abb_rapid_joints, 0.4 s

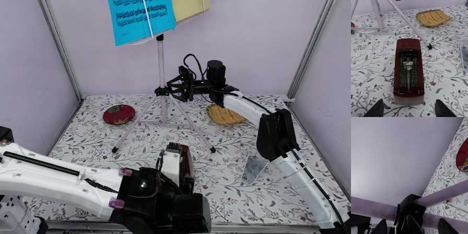R joints 29 160 150 8 -67 70, 503 54 222, -10 100 -1, 32 2 -95, 56. L joints -92 101 79 -51 -59 -71, 132 25 187, 86 -18 -48, -20 -98 1, 59. Camera -177 10 653, 76 3 -65, 3 -100 -1
T_ROB_R: MoveAbsJ [28.7,159.8,150.4,8.2,-67.1,70.5], vmax, fine, tool0;
T_ROB_R: g_MoveTo 56.2;
T_ROB_L: MoveAbsJ [-91.7,101.1,79.2,-50.7,-58.8,-70.9], vmax, fine, tool0;
T_ROB_L: g_MoveTo 59.1;

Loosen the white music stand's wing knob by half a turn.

T_ROB_R: MoveAbsJ [28.3,158.6,148.0,9.6,-66.7,70.4], vmax, fine, tool0;
T_ROB_R: g_MoveTo 55.8;
T_ROB_L: g_MoveTo 60.3;
